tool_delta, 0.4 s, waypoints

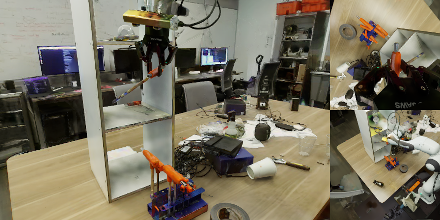R -34 78 692, -8 98 15, -94 -13 33, 27. Camera 596, 0 29 96, 100 1 0

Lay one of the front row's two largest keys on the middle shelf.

R466605649448501534473
